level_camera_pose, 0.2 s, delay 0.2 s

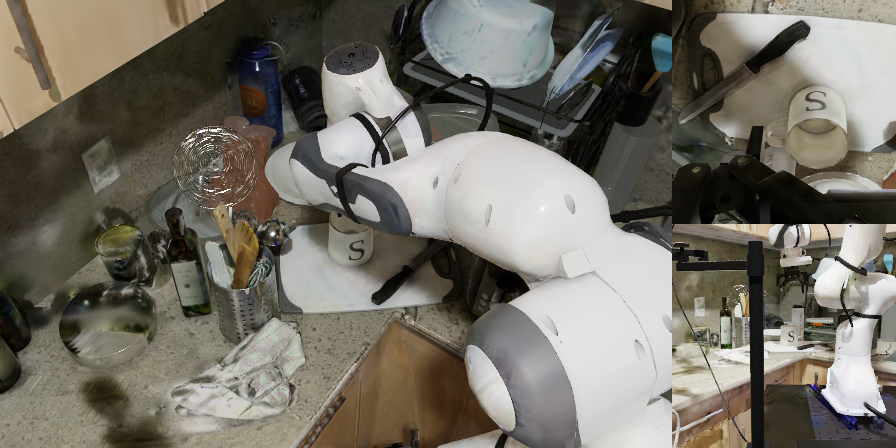R 54 770 749, 10 98 18, -98 12 -14, 88. Camera 1206, 0 73 68, 100 0 0
R513692437510598518402512486088

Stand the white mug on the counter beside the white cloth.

R506704454505599514401507487088
